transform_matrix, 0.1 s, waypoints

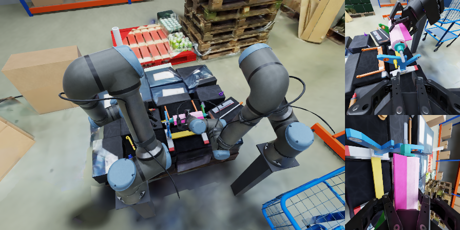R 391 10 206, 72 -2 -70, 70 -1 72, 69. L 400 226 205, -18 -67 -72, -97 25 1, 40. Camera -264 245 1146, 59 -12 -79, -22 -98 -1
right matrix: 0.015 0.697 0.717 0.391 1.000 -0.005 -0.016 0.010 -0.007 0.717 -0.697 0.206; gripper: 0.069
left matrix: -0.170 -0.969 -0.179 0.400 -0.700 0.247 -0.670 0.226 0.693 0.012 -0.720 0.205; gripper: 0.040

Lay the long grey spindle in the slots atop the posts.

right matrix: 0.005 0.695 0.719 0.390 1.000 0.005 -0.013 0.011 -0.013 0.719 -0.695 0.204
left matrix: -0.173 -0.968 -0.183 0.401 -0.700 0.251 -0.668 0.225 0.692 0.012 -0.721 0.205
